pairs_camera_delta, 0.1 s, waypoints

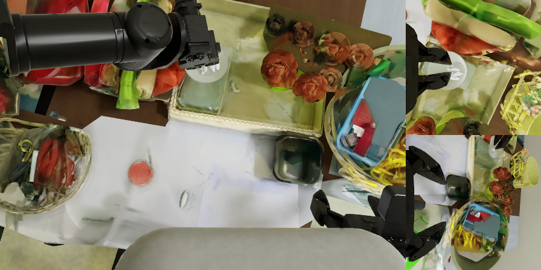R 284 116 764, 6 -41 91, 99 11 -1, 92. L 1 -168 890, 9 1 100, 98 -19 -9, 18. Camera 955, 0 -20 -98

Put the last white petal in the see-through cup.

L: position x=-3 y=+1 z=-39 rotation rx=-0.4 ry=+0.0 rz=-0.2 grip=+5
